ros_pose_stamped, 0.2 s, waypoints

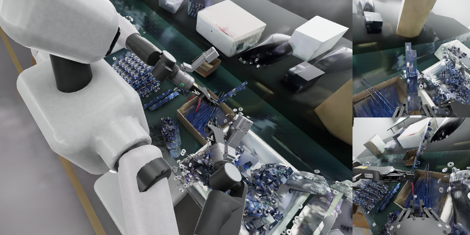R 329 -173 177, 62 68 -39, 48 -72 -50, 13. L 391 -120 200, 46 -65 -61, -56 -74 37, 26. Camera -14 -338 807, 34 38 -86, 75 -66 0
right_pose: {position: {x: 0.3291, y: -0.1728, z: 0.1768}, orientation: {x: -0.827, y: -0.107, z: -0.423, w: 0.355}}
right_gripper: {position: 0.0125}
left_pose: {position: {x: 0.3912, y: -0.1198, z: 0.1999}, orientation: {x: 0.871, y: -0.212, z: 0.333, w: 0.292}}
left_gripper: {position: 0.0259}

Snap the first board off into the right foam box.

right_pose: {position: {x: 0.3342, y: -0.2068, z: 0.1864}, orientation: {x: -0.836, y: -0.100, z: -0.443, w: 0.309}}
right_gripper: {position: 0.0000}
left_gripper: {position: 0.0000}
